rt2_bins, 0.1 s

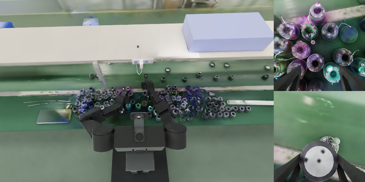R 606 -85 72, 58 12 -80, 20 -98 0, 59. L 434 120 113, 49 -11 -87, -21 -98 1, 67. Camera -195 6 1341, 50 0 -87, -3 -100 -2

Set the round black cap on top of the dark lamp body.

0 132 126 128 128 128 128 135 128 128 128 128 128 128 80
